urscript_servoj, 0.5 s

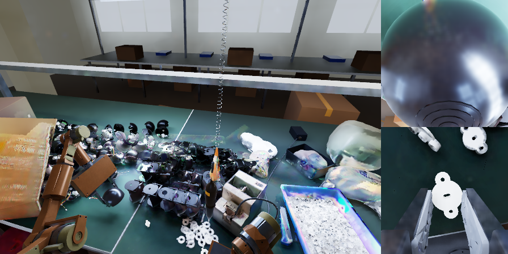R joints 145 -99 -111 -102 -5 124 63, 494 -126 45, 23 -10 -97, -44 -90 -1, 16. L joints 6 91 -120 -58 -5 122 -70, 752 357 78, -15 -40 -90, 91 -42 4, 66. Base. Camera 247 -1 713, 86 2 -52, 2 -100 -1
servoj([2.5342, -1.7327, -1.9338, -1.7739, -0.0883, 2.1617, 1.0939]) # right
rq_move(205) # right
servoj([0.1031, 1.5966, -2.1030, -1.0093, -0.0793, 2.1323, -1.2201]) # left
rq_move(55) # left
set_base([0.000, 0.000, 0.0000])

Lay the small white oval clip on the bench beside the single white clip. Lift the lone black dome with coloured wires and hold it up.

servoj([2.7273, -1.7890, -2.0543, -1.5570, 0.0728, 1.9992, 0.8191]) # right
rq_move(217) # right
servoj([0.1866, 1.6317, -2.3038, -1.2856, -0.3870, 2.2432, -0.9367]) # left
rq_move(68) # left
